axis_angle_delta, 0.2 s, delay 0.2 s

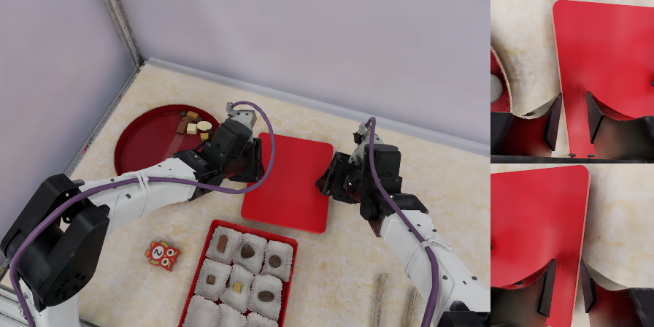R 510 -84 50, 56 42 -71, 21 -91 -36, 36. L 488 97 50, 66 -25 -71, 1 -94 34, 35. Camera 152 1 750, 43 15 -89, 33 -94 0

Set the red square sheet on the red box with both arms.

right position: 0.1 1.4 9.6; rotation: 0.61 -0.62 0.50 4.7; gripper: 3.4
left position: 0.2 -1.5 9.4; rotation: -0.71 -0.64 -0.28 5.0; gripper: 3.4
